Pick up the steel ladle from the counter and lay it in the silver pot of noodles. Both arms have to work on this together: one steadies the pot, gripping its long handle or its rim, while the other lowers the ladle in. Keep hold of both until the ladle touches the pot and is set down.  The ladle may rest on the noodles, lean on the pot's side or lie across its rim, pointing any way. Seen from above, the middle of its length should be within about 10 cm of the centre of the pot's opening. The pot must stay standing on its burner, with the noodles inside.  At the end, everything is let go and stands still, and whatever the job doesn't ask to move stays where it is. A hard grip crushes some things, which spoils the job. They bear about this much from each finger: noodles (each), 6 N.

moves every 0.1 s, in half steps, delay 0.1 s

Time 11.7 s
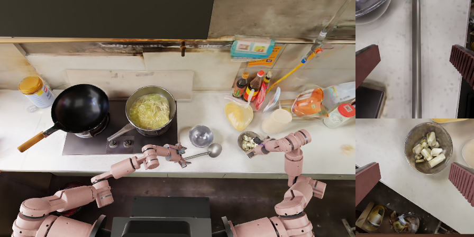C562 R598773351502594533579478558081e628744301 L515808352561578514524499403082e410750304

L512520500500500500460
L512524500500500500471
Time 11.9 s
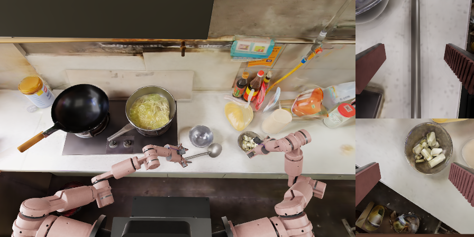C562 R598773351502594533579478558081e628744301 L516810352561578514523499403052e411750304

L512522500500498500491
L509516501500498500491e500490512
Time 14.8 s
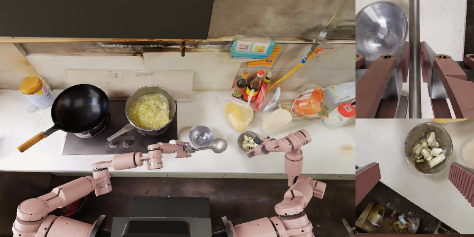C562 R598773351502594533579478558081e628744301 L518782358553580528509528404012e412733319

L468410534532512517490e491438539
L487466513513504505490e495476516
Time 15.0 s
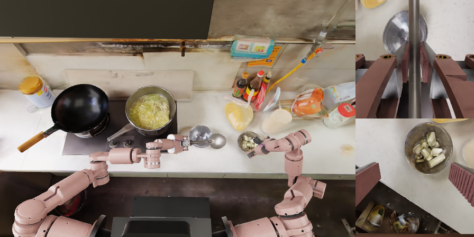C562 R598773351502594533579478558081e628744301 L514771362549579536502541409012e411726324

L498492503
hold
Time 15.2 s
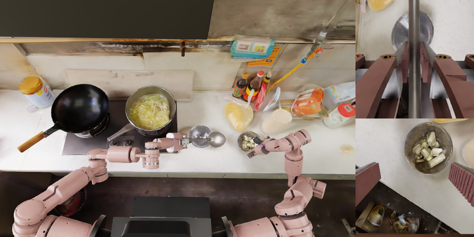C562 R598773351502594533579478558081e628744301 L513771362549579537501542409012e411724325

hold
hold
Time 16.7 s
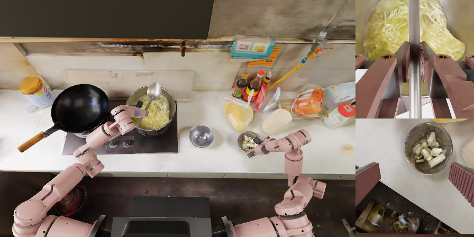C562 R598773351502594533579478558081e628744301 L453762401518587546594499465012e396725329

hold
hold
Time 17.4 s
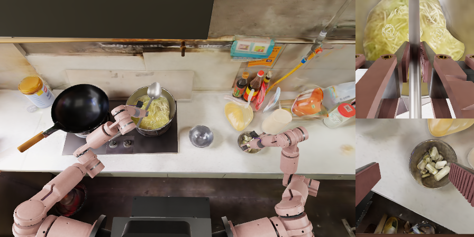C562 R586772365490592538592494538081e618747305 L453762401518587546594499465012e396725329

R372504617498554550500e389510534
R355508616497554549500e376500533
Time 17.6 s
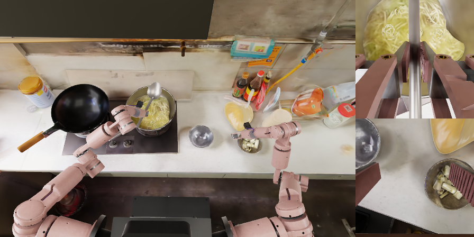C562 R573773379481589541598513517081e607748308 L453762401518587546594499465012e396725329

R339510607492552544500e366488530
R326510590491546534500e362474525
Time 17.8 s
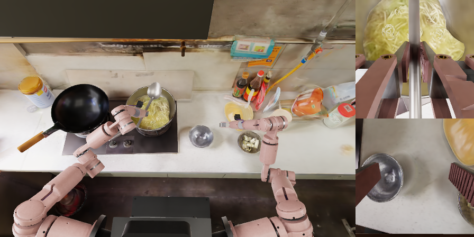C562 R557774392475586544595530495081e593747311 L453762401518587546594499465012e396725329

R312508570492536525500e363464516
R314502548496528519500e371456505
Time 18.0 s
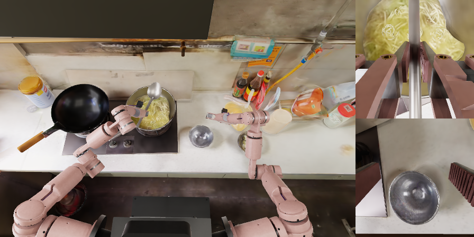C562 R538775400473585545590539479081e578743313 L453762401518587546594499465012e396725329

R319492528502520513500e384454496
R332484510505514508500e397452490
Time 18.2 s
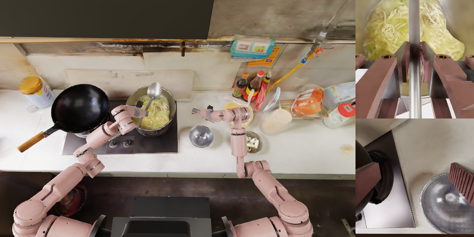C562 R518775404473584548585544472081e565739313 L453762401518587546594499465012e396725329

R359478498507508504500e417456488
R394482491505502503500e440466488
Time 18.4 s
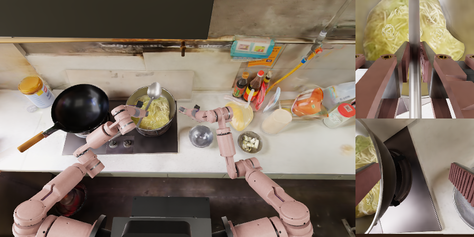C562 R503773404474582551583546469081e556734312 L453762401518587546594499465012e396725329

R439486494e467480492
R475496495e488492497
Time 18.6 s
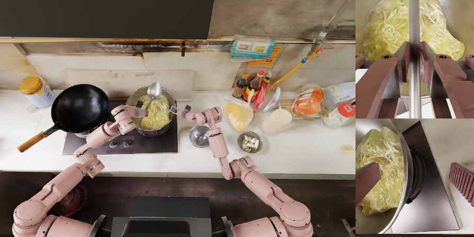C562 R495771403473581552583547470081e552732311 L453762401518587546594499465012e396725329

R496498500
hold
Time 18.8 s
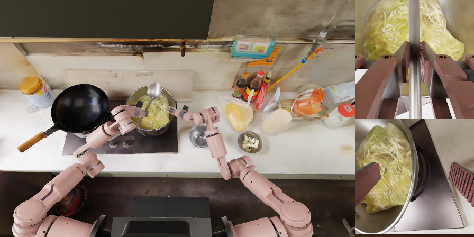C562 R494771403473581552583547470081e551731311 L453762401518587546594499465012e396725329

hold
hold
R496510507500500500460
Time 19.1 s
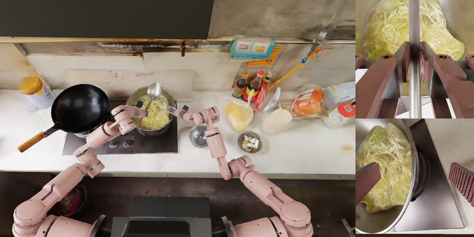C562 R494771403473581552583547470081e551731311 L453762401518587546594499465012e396725329

R493520512500500500460
R491522511500500500462
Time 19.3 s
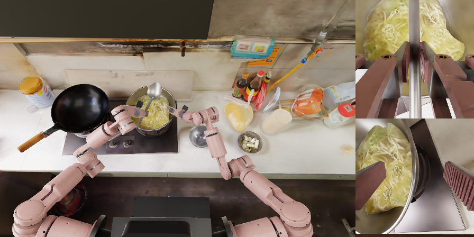C562 R494773404473581552583547471052e551731311 L453762401518587546594499465012e396725329

R490522513500500500481
R495516509500500500495
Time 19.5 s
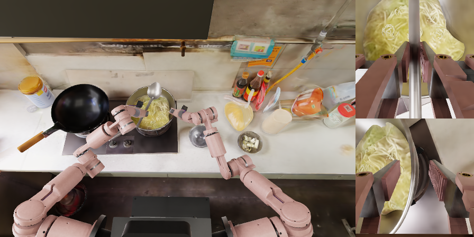C562 R493776406473581552583547470033e551730311 L453762401518587546594499465012e396725329

R498508503500500500486
R498506503500500500486
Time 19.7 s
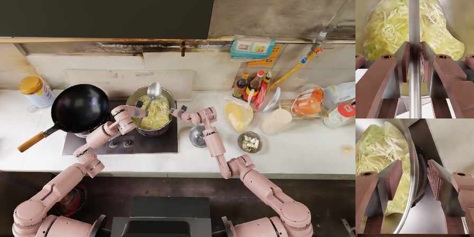C562 R493777407473581552583547470028e551730312 L453762401518587546594499465012e396725329

R499504502500500500473
R500500500500500500481
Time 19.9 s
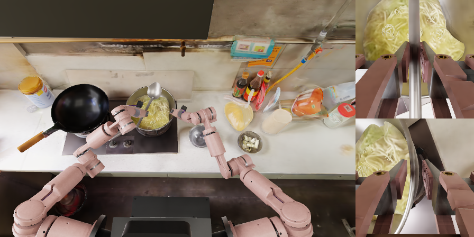C562 R492777407473581552583547471009e551730312 L453762401518587546594499465012e396725329

R500500500500500500492
R500500500500502500495
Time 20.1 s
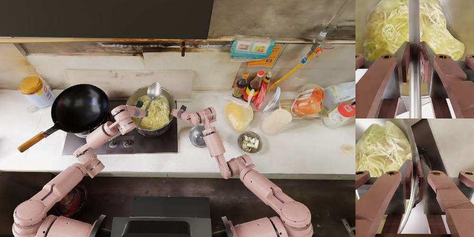C562 R492777407473581552584547472007e551729312 L453762401518587546594499465012e396725329

R500500500500502500495
R500500500499502502495
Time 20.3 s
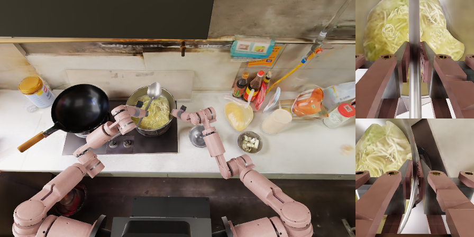C562 R492777407473581553584547471007e550729312 L453762401518587546594499465012e396725329

L500512500
L500524500
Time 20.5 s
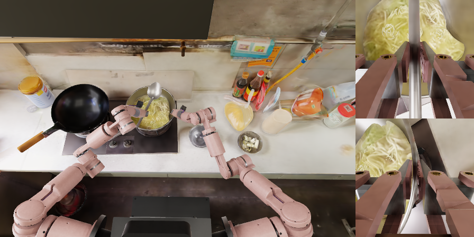C562 R492777407473581553584547471007e550729311 L454762401518586547594499465012e396725329

L500528500
L500524500
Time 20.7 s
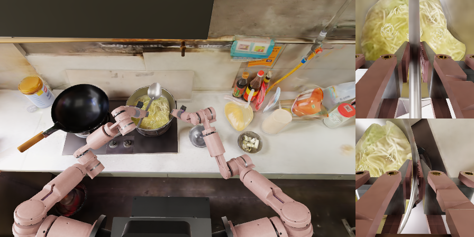C562 R492777407473581553584547471007e550729311 L454765402518586547594499465012e395727328

L500522500
L500520500
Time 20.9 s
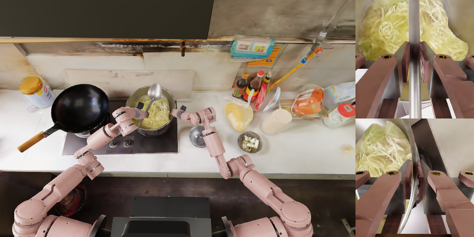C562 R492777407473581553583547471007e550729311 L454767402518586547594499465012e395728328

L500516500
L500516500
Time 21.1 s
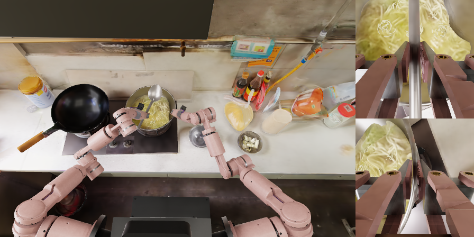C562 R492777407473581553583547471007e550729311 L454769402518587547594499465012e395729328

L501516498
L500514500
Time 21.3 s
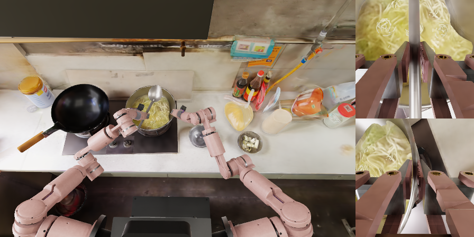C562 R492777407473581553583547471007e550729311 L454771402518587547594499465012e395730327

L500512500
L500512500
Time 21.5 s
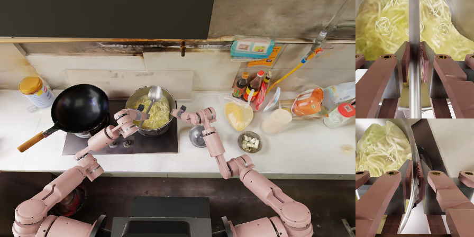C562 R492777407473581553583547471007e550729311 L454772402518587547594499465012e394730327

L500510500
L500510500
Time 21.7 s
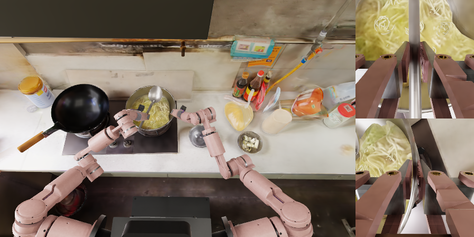C562 R492777407473581553583547471007e550729311 L454773402518587547594499465012e394731327

L500508500
L501508498
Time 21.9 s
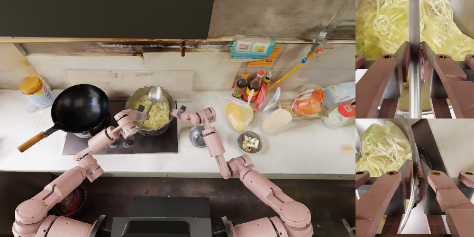C562 R492777407473581553583547471007e550729311 L454774402518587547594499465012e394731326

L500506500
L500506500
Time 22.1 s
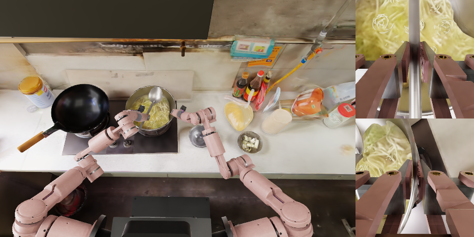C562 R492777407473581552583547471007e550729311 L454774402518587547594499465012e394731326

L500506500
L500506500
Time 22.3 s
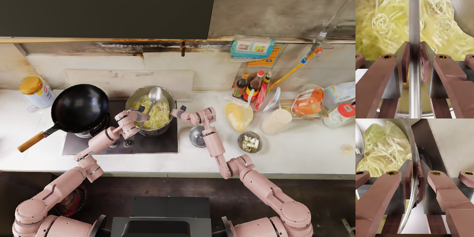C562 R492777407473581552583547471007e550729311 L454775402518587547594499465012e394732326

L500506500
L500506500
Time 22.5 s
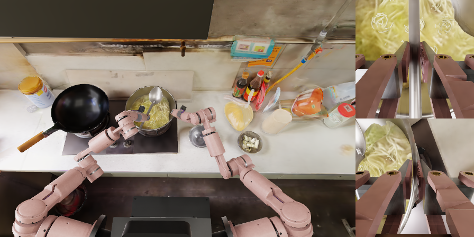C562 R492777407473581552583547471007e550729311 L454776402518587547594499465012e394732326

L498506499
L501504498
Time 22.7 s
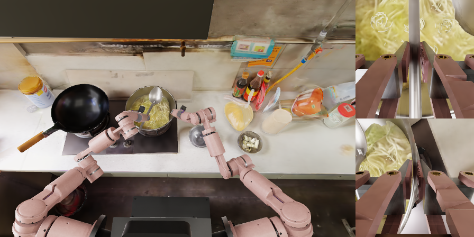C562 R492777407473581552583547471007e550729311 L454776402518587547594499465012e394732326

L500504500
L500506500
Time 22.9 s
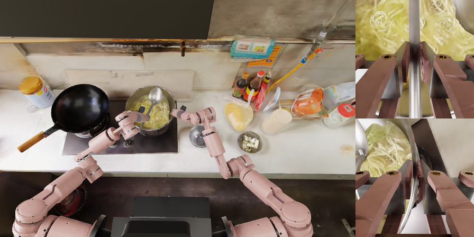C562 R492777407473581552583547471007e550729311 L454776402518587547594499465012e394732326

L500506500
L500506500
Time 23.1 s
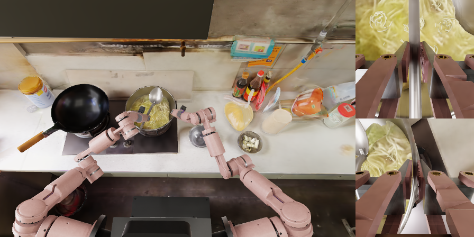C562 R492777407473581552583547471007e550729311 L454777402518586547594499465012e394733326

L500504500
hold
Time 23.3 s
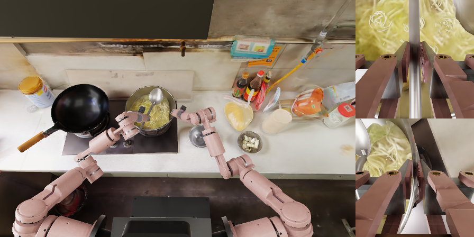C562 R492777407473581552583547471007e550729311 L454777402518586547594499466012e394733326

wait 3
L499502497
L499504497
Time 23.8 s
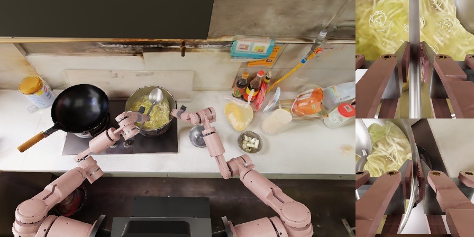C562 R492777407473581552583547471007e550729311 L454777402518586547594499465012e394733325

L500506500
L500506500
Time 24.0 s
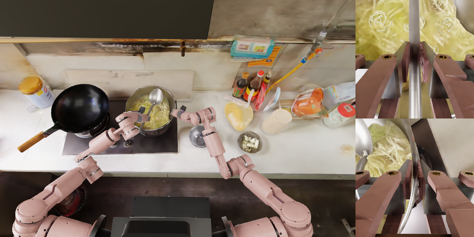C562 R492777407473581552583547471007e550729311 L454778402518586547594499465012e394733325

hold
hold
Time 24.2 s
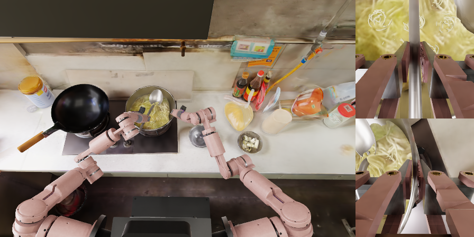C562 R492777407473581552583547471007e550729311 L454778402518586547594499466012e394733325

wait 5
L500504500
L500506500
L500504500501500498522
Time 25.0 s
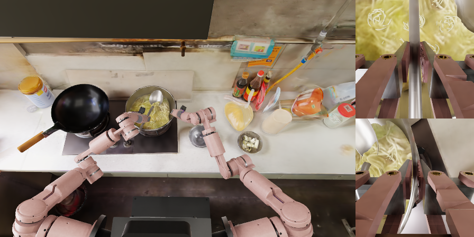C562 R492777407473581552583547471007e550729311 L454779402518586547594499466012e394734325

L500502500501500498522
L500500500500500500518
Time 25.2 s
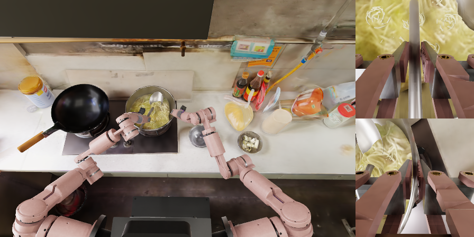C562 R492777407473581552583547471007e550729311 L454780402518587547594499465030e394734325

hold
hold
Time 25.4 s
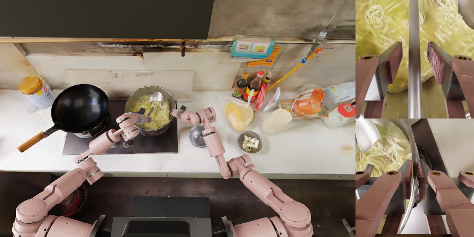C562 R492777407473581552583547471007e550729311 L454780402518587547594499465033e394734325

hold
hold
R500500500500500500523 L499488497500500500513
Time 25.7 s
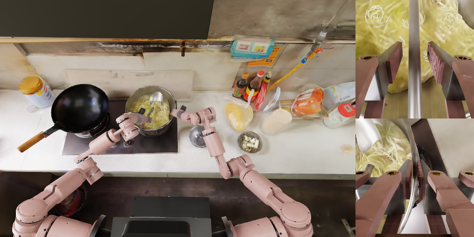C562 R492777407473581552583547471007e550729311 L454780402518587547594499465033e394734325

R500500500500500500523 L497478494500500500513
R500500500501498498518 L499484497500500500508
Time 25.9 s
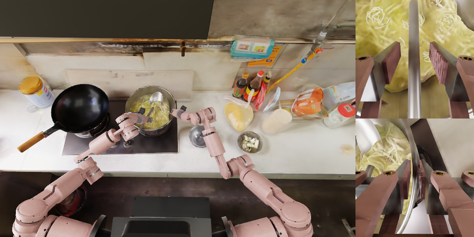C562 R492777407473581552582548469025e550729311 L454778401518586547594499465044e394734325

R503490495501498498535 L499484497500500500526
R506480490500498500533 L499476495500500500525
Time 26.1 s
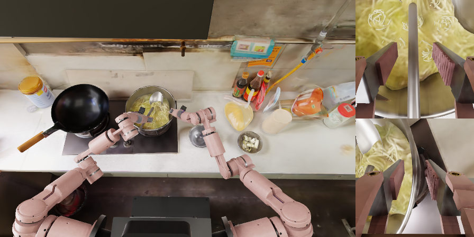C562 R492776406473581552583547470038e551730311 L454776401518586547594499465054e394733325

R504476489500500500522 L499474495500500500516
R506474490501500498505 L499472495
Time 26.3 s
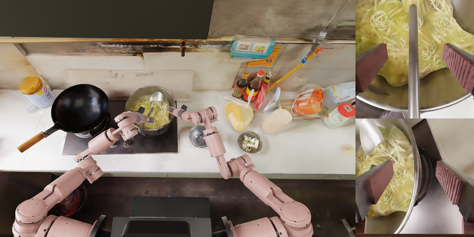C562 R493773405473581552583547470059e551730311 L454774400518587547594499465069e394732326

R506474490 L497472494
R506476490 L499474495
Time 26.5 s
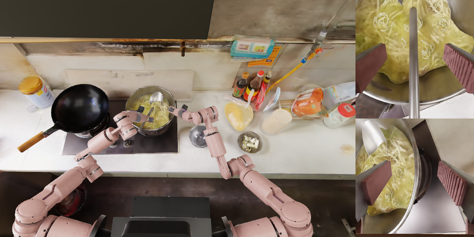C562 R494770404473581553583547470059e551730311 L453771399518587547594499465069e394731326

R504476489 L499474495
R506478490 L499474495
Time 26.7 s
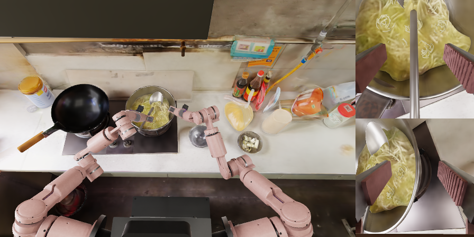C562 R494767403473581553583547470059e551730311 L453768398518587547594499465069e394730327

R503488495 L499484497
L500496500
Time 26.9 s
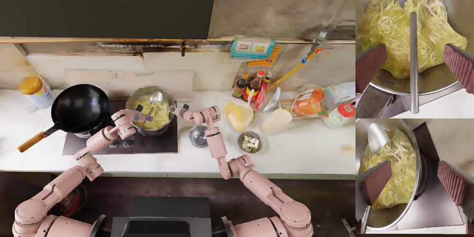C562 R495766402473580553583547470059e551730311 L453766398518586547594499465069e394729327

hold
hold
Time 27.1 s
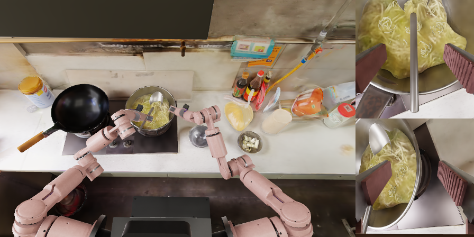C562 R495766402473580553583547470059e551730311 L453766398518586547594499465069e395729327

hold
hold
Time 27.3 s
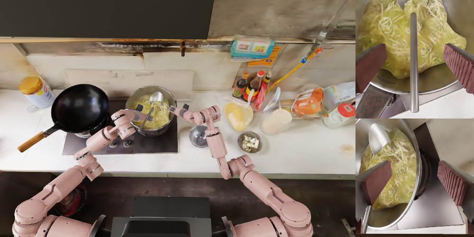C562 R495766402473580553583547470059e551730311 L453766398518586547594499465069e395729327

hold
hold
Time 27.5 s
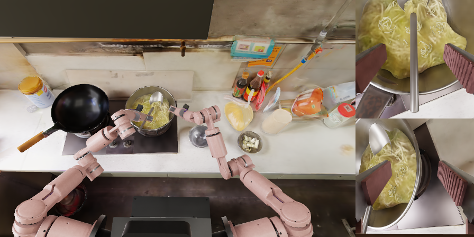C562 R495766402473580553583547470059e551730311 L453766398518586547594499465069e395729327

hold
hold
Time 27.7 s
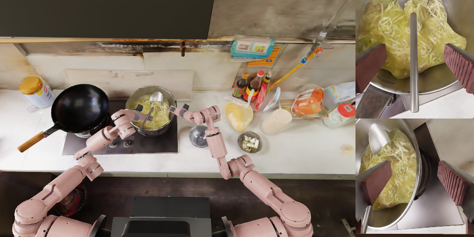C562 R495766402473580553583547470059e551730311 L453766398518586547594499465069e395729327

hold
hold
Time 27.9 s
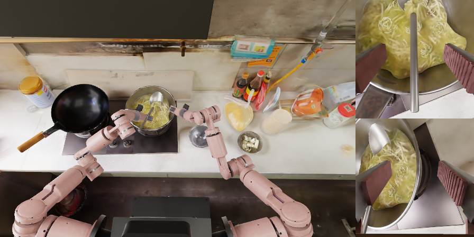C562 R495766402473580553583547470059e551730311 L453766398518586547594499465069e395729327

hold
hold
